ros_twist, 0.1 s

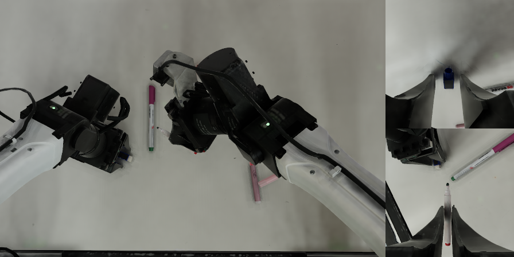R 268 21 121, 10 74 -66, 78 -47 -41, 8. L 241 142 13, 0 0 -100, 92 -38 0, 30. Camera 163 -14 736, 18 0 -98, 1 -100 0

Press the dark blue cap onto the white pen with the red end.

right_twist: {linear: {x: 0.000, y: 0.000, z: 0.000}, angular: {x: 0.00, y: 0.00, z: 0.00}}
right_gripper: {position: 0.000}
left_twist: {linear: {x: -0.002, y: -0.007, z: 0.000}, angular: {x: 0.00, y: 0.00, z: 0.00}}
left_gripper: {position: 0.000}
